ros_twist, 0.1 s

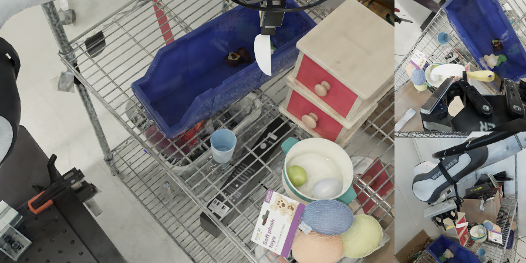R 737 95 263, -3 -8 -100, 63 77 -8, 55. Camera 328 -250 885, 27 36 -89, 79 -61 0

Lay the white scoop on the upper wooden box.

twist: {linear: {x: 0.055, y: -0.077, z: 0.008}, angular: {x: -0.06, y: -0.07, z: 1.16}}
gripper: {position: 0.042}
